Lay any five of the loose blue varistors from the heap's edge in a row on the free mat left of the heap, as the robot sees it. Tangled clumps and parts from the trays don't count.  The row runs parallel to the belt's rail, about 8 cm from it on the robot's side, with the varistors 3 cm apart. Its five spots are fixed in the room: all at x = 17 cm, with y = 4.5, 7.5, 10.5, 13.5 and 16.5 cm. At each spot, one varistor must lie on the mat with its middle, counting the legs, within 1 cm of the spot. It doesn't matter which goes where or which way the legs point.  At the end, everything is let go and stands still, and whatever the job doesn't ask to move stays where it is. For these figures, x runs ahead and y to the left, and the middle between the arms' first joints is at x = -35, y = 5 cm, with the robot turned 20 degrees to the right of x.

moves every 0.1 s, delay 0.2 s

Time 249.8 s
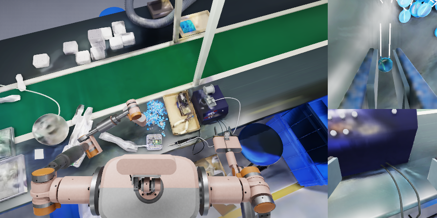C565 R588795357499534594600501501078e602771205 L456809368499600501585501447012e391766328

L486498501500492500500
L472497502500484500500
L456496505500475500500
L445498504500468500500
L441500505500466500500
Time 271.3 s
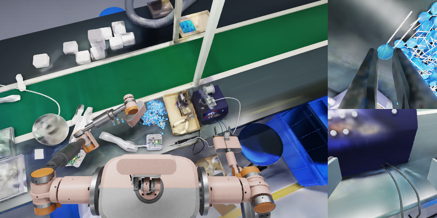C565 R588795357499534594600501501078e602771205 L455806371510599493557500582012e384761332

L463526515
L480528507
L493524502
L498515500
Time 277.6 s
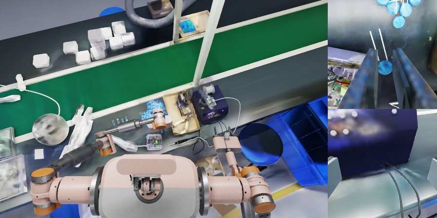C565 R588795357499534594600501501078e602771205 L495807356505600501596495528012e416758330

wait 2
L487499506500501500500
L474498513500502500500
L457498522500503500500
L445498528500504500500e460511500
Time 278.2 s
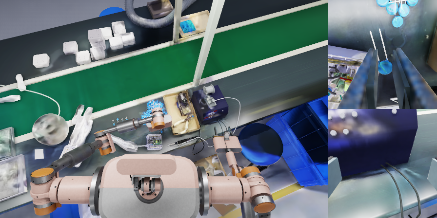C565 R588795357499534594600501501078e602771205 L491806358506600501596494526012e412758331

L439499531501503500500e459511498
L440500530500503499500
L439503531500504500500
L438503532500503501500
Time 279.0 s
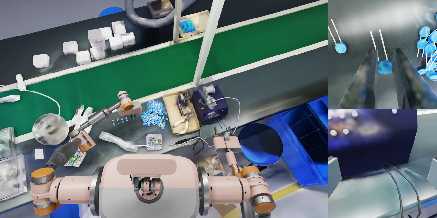C565 R588795357499534594600501501078e602771205 L446811382506600501599494512012e381761332

L498516500
L499507499
L500502499500500500514e504505495
L500501500500500500508e504505496
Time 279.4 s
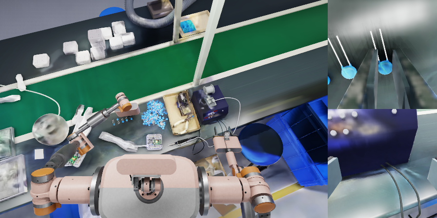C565 R588795357499534594600501501078e602771205 L444818382506600500599494513012e379764330

hold
hold
hold
hold
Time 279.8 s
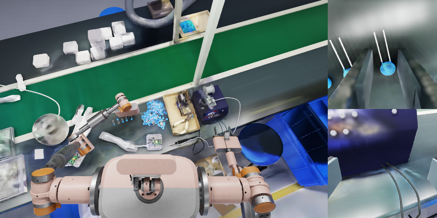C565 R588795357499534594600501501078e602771205 L443818383506600501599494513021e380764329

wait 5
L500488500
L500476500
L493466497500500501539
L486458495500500503539
L479461494500500503538
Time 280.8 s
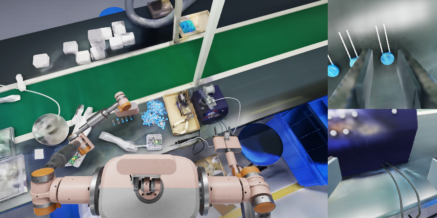C565 R588795357499534594600501501078e602771205 L442811381505600500599496512040e379763330

L475466493501500503519
L479475494
L485482495500500501500
L493491497e501501500
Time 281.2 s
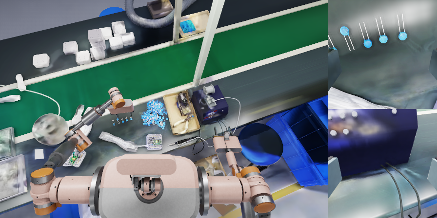C565 R588795357499534594600501501078e602771205 L434796378501600500599499512078e376759333

L498497500e503502499
hold
hold
hold
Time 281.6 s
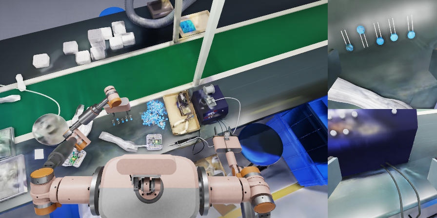C565 R588795357499534594600501501078e602771205 L431794378500600501599500513078e375759333

hold
hold
hold
hold
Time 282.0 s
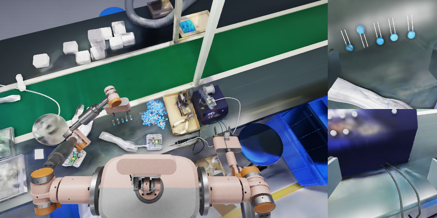C565 R588795357499534594600501501078e602771205 L431794378500600501599500513078e375759333

hold
hold
hold
hold
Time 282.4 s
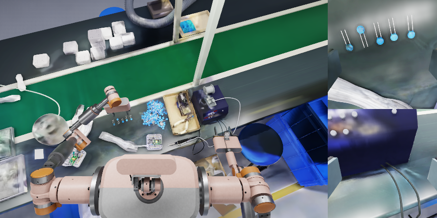C565 R588795357499534594600501501078e602771205 L431794378500600501599500513078e375759333

hold
hold
hold
hold
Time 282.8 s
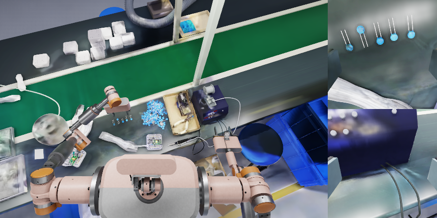C565 R588795357499534594600501501078e602771205 L431794378500600501599500513078e375759333

done
